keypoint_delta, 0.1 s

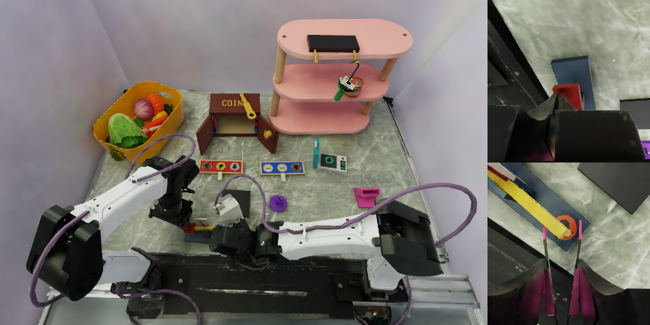R -23 782 247, -36 77 53, 83 0 56, 36. L -168 775 286, -14 99 -8, 33 13 93, 0. Camera 846, 1 83 55, 100 -1 0

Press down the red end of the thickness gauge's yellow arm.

R501503499506501504499500499 L500512502499500502499500502
